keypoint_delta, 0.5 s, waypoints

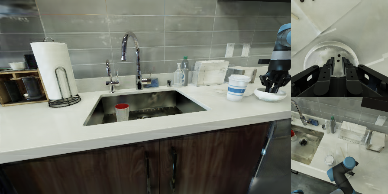R 649 195 583, 0 100 0, 98 0 -18, 18. Camera 239, -1 33 94, 100 4 0

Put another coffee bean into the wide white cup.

R491448533507500506493500493
